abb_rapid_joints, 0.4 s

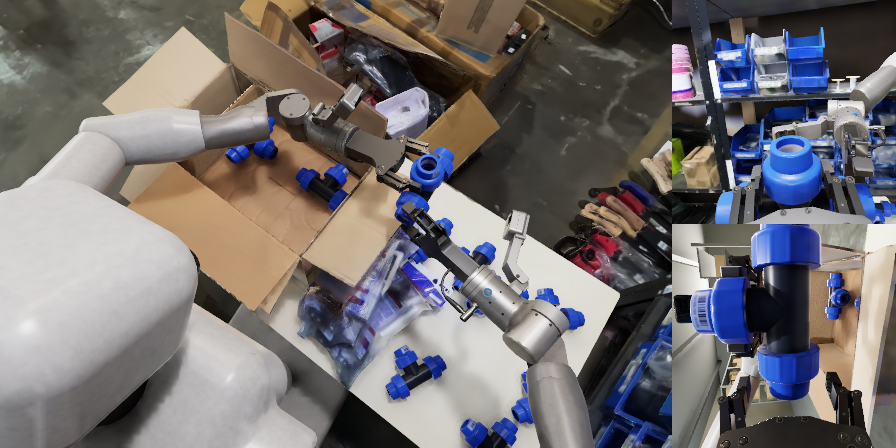R joints 30 81 -54 -104 139 44 27, 385 -155 413, 30 95 -12, 2 -13 -99, 72. L joints -60 24 76 -72 -72 -15 -49, 454 -140 456, -4 -98 19, -100 4 -1, 55. Camera 108 -176 1058, 30 18 -94, 50 -86 0
T_ROB_R: MoveAbsJ [30.2,81.4,-54.5,-104.4,138.9,44.3,27.2], vmax, fine, tool0;
T_ROB_R: g_MoveTo 71.7;
T_ROB_L: MoveAbsJ [-59.8,24.1,75.8,-71.6,-71.9,-14.9,-48.6], vmax, fine, tool0;
T_ROB_L: g_MoveTo 55.0;

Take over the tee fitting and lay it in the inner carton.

T_ROB_R: MoveAbsJ [30.4,84.3,-54.0,-104.6,139.6,46.1,28.8], vmax, fine, tool0;
T_ROB_R: g_MoveTo 72.4;
T_ROB_L: MoveAbsJ [-60.5,25.8,75.0,-72.4,-72.9,-13.9,-49.6], vmax, fine, tool0;
T_ROB_L: g_MoveTo 14.2;
